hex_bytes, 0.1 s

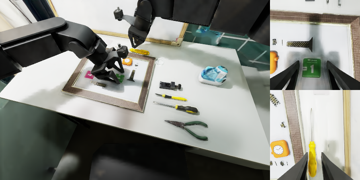R 1 350 426, -24 96 9, 35 0 94, 26. L -60 369 269, 54 83 -14, -24 -1 -97, 52. Base. Camera 393, 0 87 49, 100 0 0

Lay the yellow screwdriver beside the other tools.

8147F981B7FD80B7F6B9F83A7F97C780380680D795800800800
